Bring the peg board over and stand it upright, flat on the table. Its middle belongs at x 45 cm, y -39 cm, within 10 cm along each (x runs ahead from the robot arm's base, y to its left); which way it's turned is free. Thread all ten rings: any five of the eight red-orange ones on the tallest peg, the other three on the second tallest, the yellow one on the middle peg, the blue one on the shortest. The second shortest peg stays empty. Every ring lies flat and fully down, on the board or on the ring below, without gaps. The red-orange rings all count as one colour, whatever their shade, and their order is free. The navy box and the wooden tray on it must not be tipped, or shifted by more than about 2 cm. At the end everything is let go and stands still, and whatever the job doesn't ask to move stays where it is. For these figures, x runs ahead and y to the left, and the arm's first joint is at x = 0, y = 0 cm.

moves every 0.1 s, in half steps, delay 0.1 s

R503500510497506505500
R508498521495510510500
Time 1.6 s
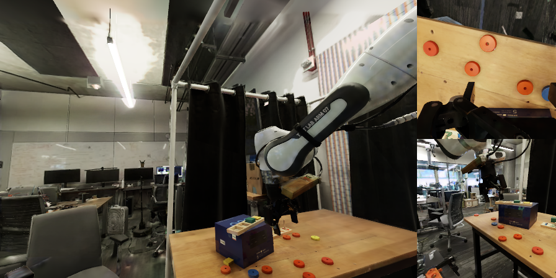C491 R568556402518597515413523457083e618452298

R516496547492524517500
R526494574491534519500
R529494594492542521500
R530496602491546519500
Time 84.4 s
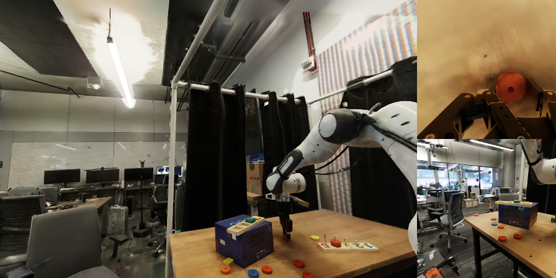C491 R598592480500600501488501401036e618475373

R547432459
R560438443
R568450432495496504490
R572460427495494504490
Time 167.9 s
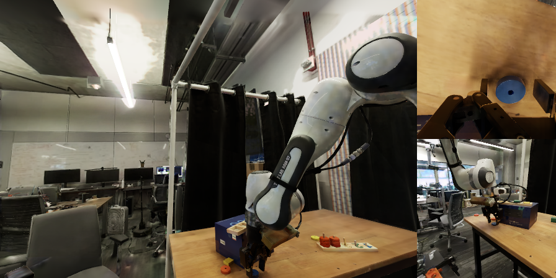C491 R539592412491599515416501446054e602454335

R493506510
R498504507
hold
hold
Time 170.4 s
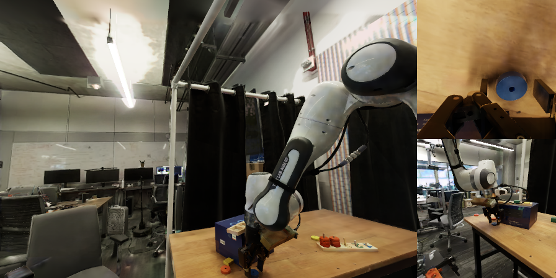C491 R538593413491598515416500446054e601455337

R500500500500500500460
R500500500500500500460
R500500500500500500460
R500500500500500500464
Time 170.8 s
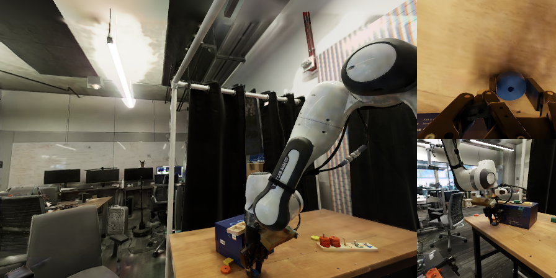C491 R538593413491598515416500446036e601455337

R500500500498500501464
R500500500500500500464
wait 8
R499488498
R501474498
R520456498498496499490
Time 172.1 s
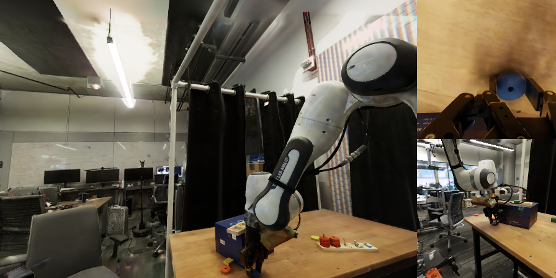C491 R538593413490598515416500446036e602454336

R543442498494494495490
R570448505492490494490
R588458510490486493490
R595472512490484493490
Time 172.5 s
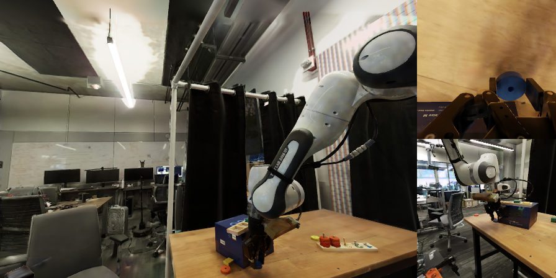C491 R545585415492599513419501442036e604453330

R598484515488482493490
R596490516488482493490
R594492516488482493490
R568494512489486497490
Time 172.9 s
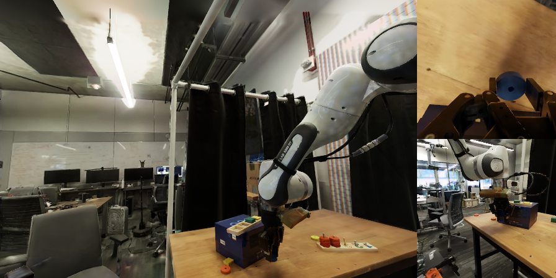C491 R561583418496600508425502434036e607452326

R566492512489486497490
R571492515489486497490
R581490520488484495490
R564490519491488496490
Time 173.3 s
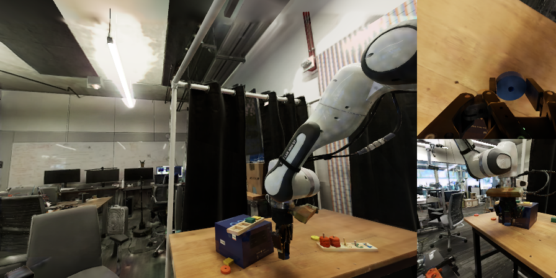C491 R570583419498600505429502429036e608451326

R567488522493486498490
R572490525493484498490
R585488527494482495490
R569490524494486495490
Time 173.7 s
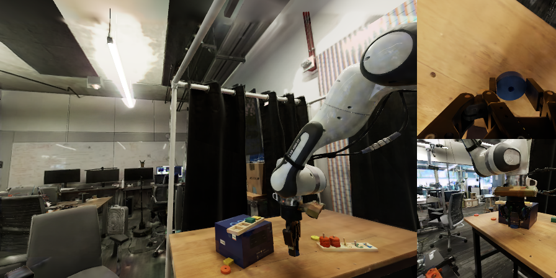C491 R581582422499600502435501424036e610451326

R571490523495484497490
R576490524496482499490
R587490529496480499490
R571492523498486499490
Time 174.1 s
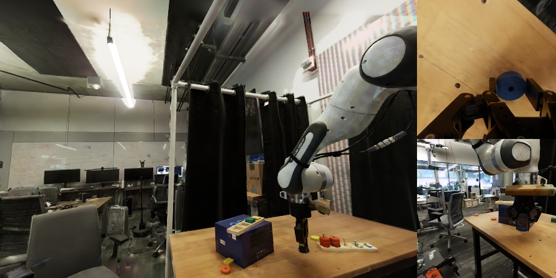C491 R592582425500600501441501419036e612451327

R574492524498486499490
R576492526496484499490
R587492529496480499490
R572494525496484499490
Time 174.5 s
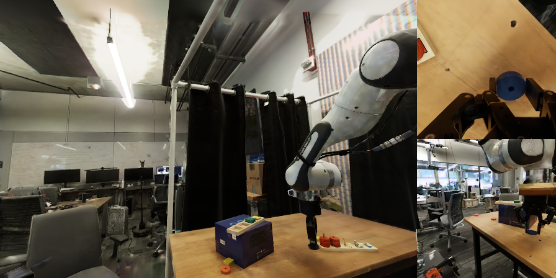C491 R605580428499600502448501414036e614451327

R577496528496484499490
R579498529496484499490
R589500534496482499490
R573502529496486499490
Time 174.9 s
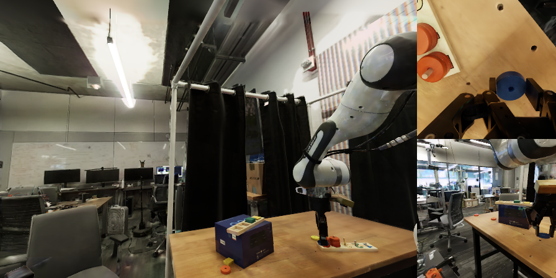C491 R615579430499600502454502411036e615451328

R576504532496484501490
R578504533496482501490
R589504534497480503490
R572504531497486505490
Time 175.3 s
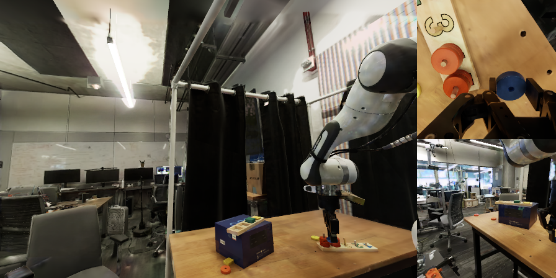C491 R626578433499600503462502408036e617452330

R573506531496486507490
R575504535497486511490
R584504538498482513490
R568506534498486513490
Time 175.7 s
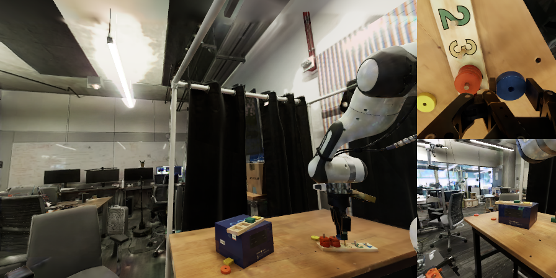C491 R638577436497600503469502405036e619453333

R571506536498486513490
R573506537498484513490
R583506541498482515490
R568506534500486513490
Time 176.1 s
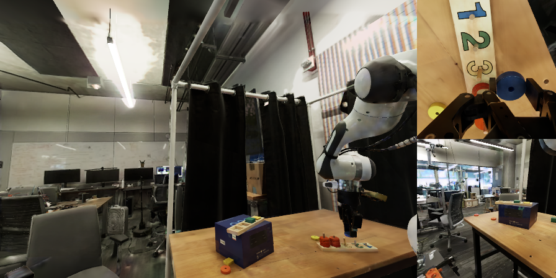C491 R649576439492600504477502403036e622454337

R568514534500488513490
R561518532497488511490
R558520533497488511490
R549520532496492509490
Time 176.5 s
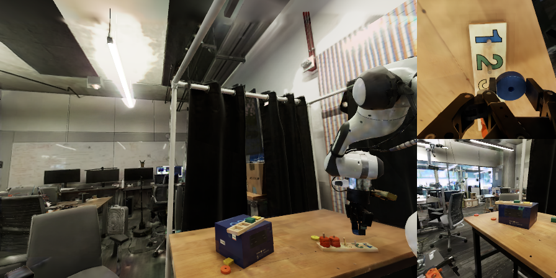C491 R660576442487599504484501401036e625456343

R539528528498494509490
R528532525498496507490
R521534521498498507490
R518532518497498505490
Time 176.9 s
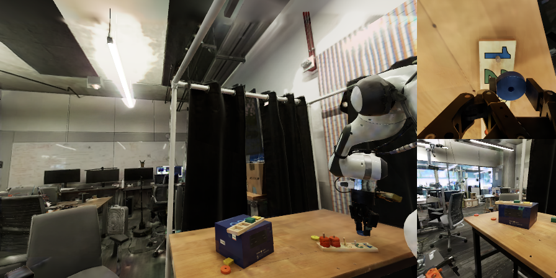C491 R665578444485599503487501401036e627458346

R518530518
R515524516
R513524517
R513526517
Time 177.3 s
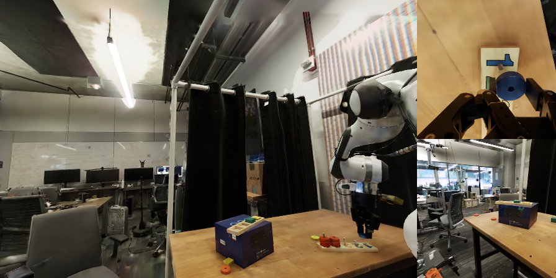C491 R666581444485599502488500401036e628459349

R513526515
R513522515
R511518516
R509516516
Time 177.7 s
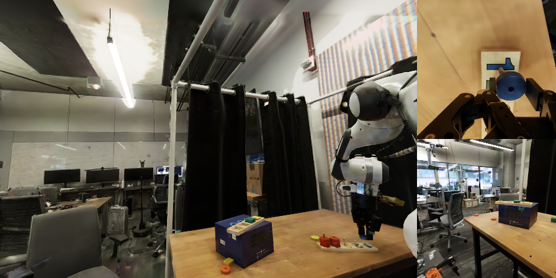C491 R667582444484599502488500401036e629460350

R507514517
R506514515
R508514512
R505510509
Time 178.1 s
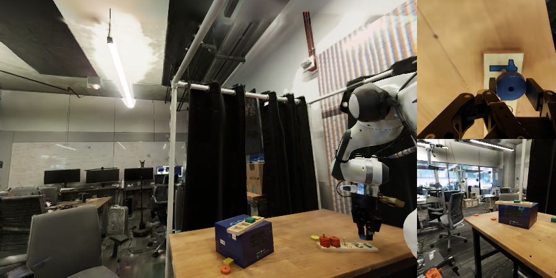C491 R667583445483599502487500401036e629461351

R502506506
hold
R496496501
R495496497
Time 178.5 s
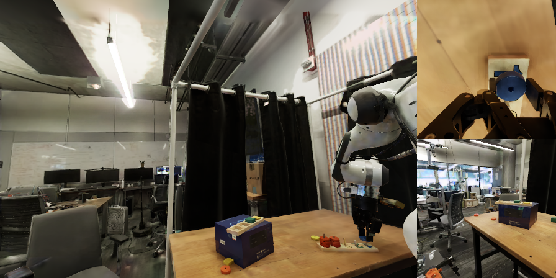C491 R668585447483599502487500401036e630462353

R495496497
R496496495
R496496495
R496496495
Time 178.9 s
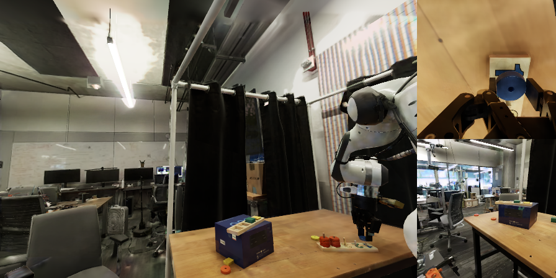C491 R668584447483599502487500401036e630462353

R496496495
R496496495
R498496494
R499496496
R499498496
R497498497
hold
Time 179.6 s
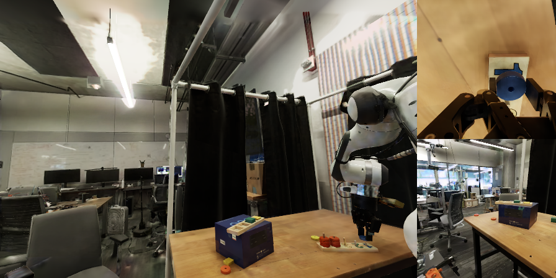C491 R668584447483599502487500401036e630462353

hold
hold
hold
hold
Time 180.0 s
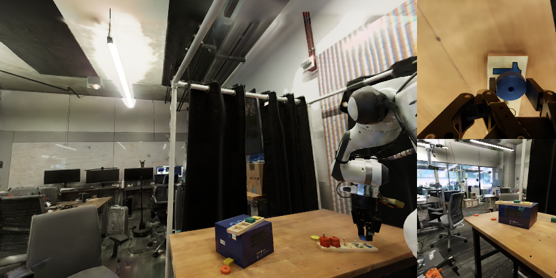C491 R668584446483599502487500401036e630462353

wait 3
R502506501
R504510501
R504514501
R505516503
R506518505
R508518506
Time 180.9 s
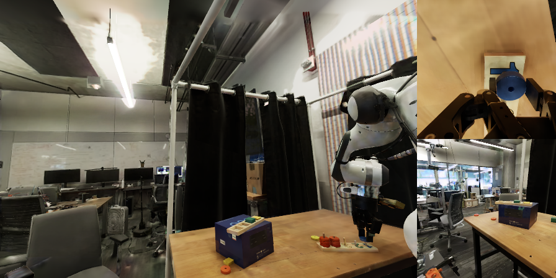C491 R667585445482598501487499401036e630461353

R509516508
R509514510
R510514512
R510512512
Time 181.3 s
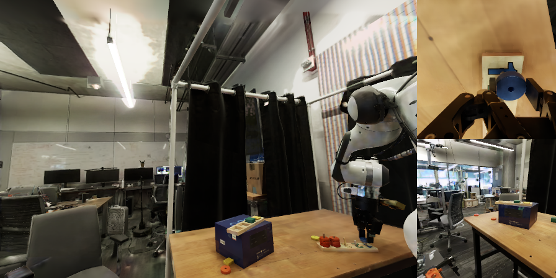C491 R667585445482598501487499401036e630462353

R509512510
R507510508
R504506507
R504502505
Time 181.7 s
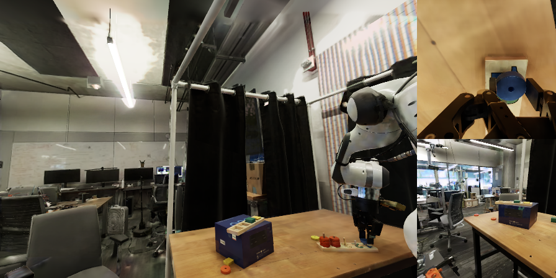C491 R668587446483599502487500401036e630462354

R502498506
R501496504
R501498504
hold
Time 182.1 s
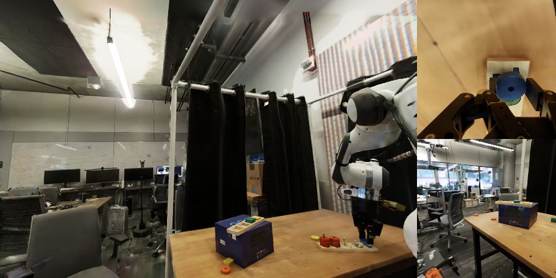C491 R668587446483599502487500401036e630462354

hold
R499504498
R499508496
R499508496
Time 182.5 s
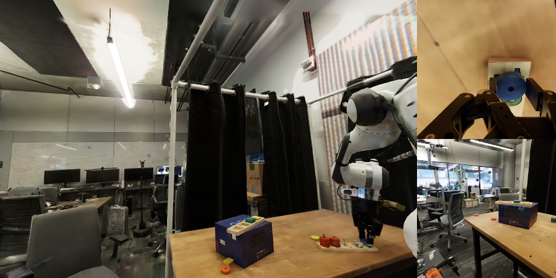C491 R668587446483599502487500401036e630462354

R499506498
R497506497
R497506497
R497506497
R499506496
R499506496
R497506497
R498498499
R498492499
R498492499
R498492499
R498494499
R498496499
R498496499
R498496499
R498496499
R499496498
R499496496
R501496496
R501496496
R501496496
R501496496
R501496496
R501496496
R501496498
R501496498
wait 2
R499494498
R499490498
